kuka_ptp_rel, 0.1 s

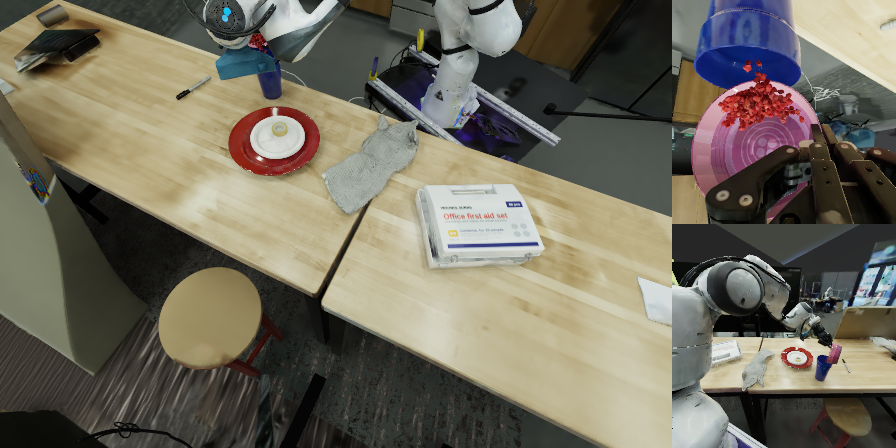R joints -5 18 -16 -100 -52 102 116, 503 -392 205, -39 -74 -55, 89 -47 1, 4. Camera 875 428 724, -32 -36 -88, -75 66 1

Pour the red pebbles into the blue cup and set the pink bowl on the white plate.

PTP_REL {A1 0.69, A2 0.53, A3 -0.09, A4 -0.29, A5 -1.37, A6 -0.74, A7 1.53}
GRIP(0.5)
